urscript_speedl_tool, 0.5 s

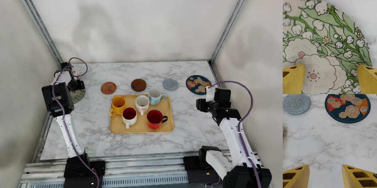R 343 736 460, -2 72 69, 100 0 3, 39. L -433 883 649, -9 96 28, 96 0 29, 61. Camera 897, 1 82 57, 100 -1 0

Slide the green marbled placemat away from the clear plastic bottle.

speedl(in_tool([0.000, 0.000, 0.000, 0.00, 0.00, 0.00]), a=5) # right
rq_move(150) # right
speedl(in_tool([0.005, 0.064, -0.001, -0.02, 0.00, 0.12]), a=5) # left
rq_move(90) # left
